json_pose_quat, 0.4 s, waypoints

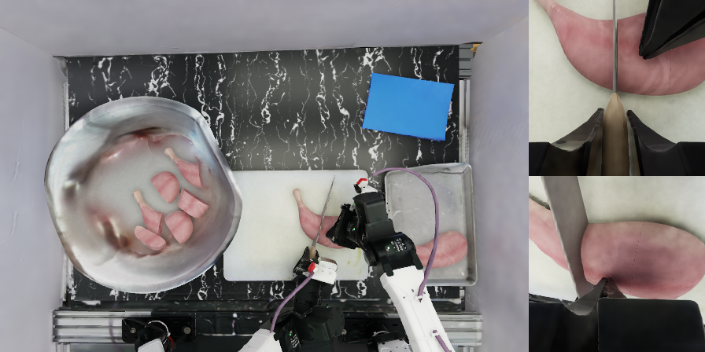R 291 -171 57, 7 29 -96, -29 -91 -29, 0. L 233 -122 43, 81 -25 -53, -29 -96 2, 20. Camera 455 0 852, -2 1 -100, 0 -100 -1
{"right": {"position": [0.291, -0.171, 0.057], "rotation": [0.149, -0.977, 0.152, -0.010], "gripper": 0.000}, "left": {"position": [0.233, -0.122, 0.043], "rotation": [0.078, 0.867, -0.124, 0.476], "gripper": 0.020}}

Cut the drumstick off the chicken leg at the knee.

{"right": {"position": [0.293, -0.173, 0.048], "rotation": [0.142, -0.979, 0.144, -0.013]}, "left": {"position": [0.232, -0.117, 0.046], "rotation": [0.065, 0.871, -0.134, 0.469], "gripper": 0.000}}
